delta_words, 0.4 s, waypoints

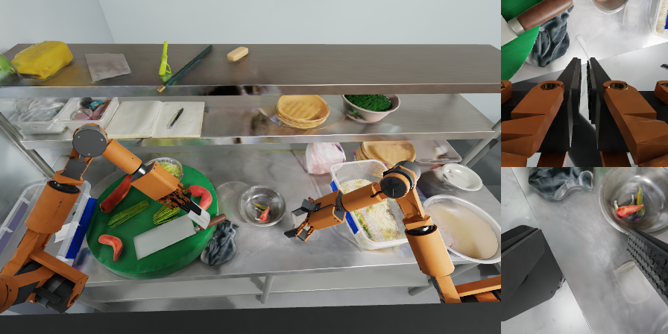R 138 652 352, -49 85 19, 41 3 91, 71. L -148 611 368, 58 81 -8, 82 -58 4, 5. Base. Camera 853, 2 75 67, 100 -2 0

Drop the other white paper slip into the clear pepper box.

R right 54 down 1 near 1 tipnear 4 cw 10 tipright 9 open 2 L left 106 down 8 near 9 tipnear 4 ccw 10 tipleft 10 close 5 B500500500
